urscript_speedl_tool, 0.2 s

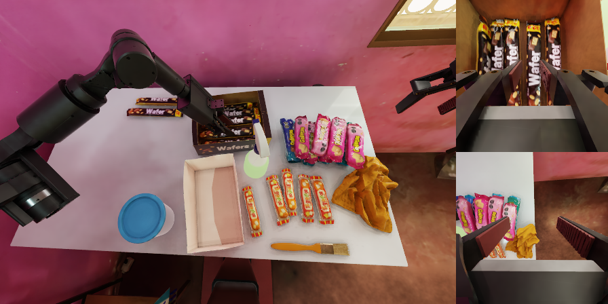R 439 398 268, 1 100 3, 100 -1 -8, 85. L -25 544 319, 47 88 3, 6 0 -100, 33. Camera 582, -5 92 39, 100 5 0

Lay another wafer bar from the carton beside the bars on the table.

speedl(in_tool([0.000, 0.000, 0.000, 0.00, 0.00, 0.00]), a=5) # right
rq_move(1) # right
speedl(in_tool([0.004, 0.019, -0.017, -0.01, 0.00, 0.01]), a=5) # left
rq_move(152) # left
